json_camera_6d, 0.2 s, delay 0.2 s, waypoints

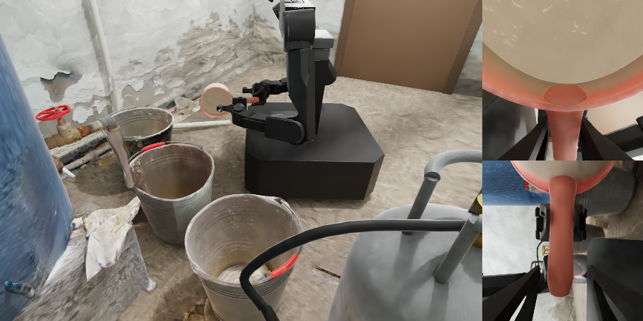R 63 -303 1493, -43 53 -73, 0 81 58, 54. L -2 -291 1472, 6 -56 82, -1 -83 -56, 30. Base. Camera 956, 0 -83 -56
{"right": {"position": [0.063, -0.303, 1.493], "rotation": [-0.903, -0.250, 0.350, 0.001, 0.812, 0.584], "gripper": 0.054}, "left": {"position": [-0.002, -0.291, 1.472], "rotation": [-0.998, -0.023, 0.054, -0.011, -0.826, -0.563], "gripper": 0.030}, "base": [0.000, 0.000, 0.000]}

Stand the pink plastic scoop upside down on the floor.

{"right": {"position": [0.060, -0.297, 1.483], "rotation": [-0.895, -0.254, 0.368, 0.001, 0.823, 0.569], "gripper": 0.052}, "left": {"position": [-0.002, -0.291, 1.472], "rotation": [-0.998, -0.015, 0.058, -0.020, -0.830, -0.558], "gripper": 0.000}, "base": [0.000, 0.000, 0.000]}
